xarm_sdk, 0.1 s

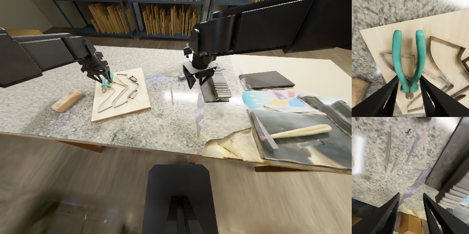R 545 -58 114, 2 -1 -100, 40 -92 1, 48. L 660 407 41, 0 2 -100, 13 -99 -2, 44. Base. Camera 220 26 406, 50 0 -87, -1 -100 0
right.set_servo_cartesian([545.4, -58.2, 114.0, 179.3, -0.7, 23.4])
right.set_gripper_position(412)
left.set_servo_cartesian([660.0, 406.6, 41.5, -179.0, -0.2, 7.4])
left.set_gripper_position(377)
base.move(0.0, 0.0, 0.0)

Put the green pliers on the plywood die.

right.set_servo_cartesian([557.7, -32.6, 115.0, 179.4, -1.1, 18.6])
right.set_gripper_position(402)
left.set_servo_cartesian([660.6, 405.6, 41.4, -179.0, -0.2, 7.4])
left.set_gripper_position(0)
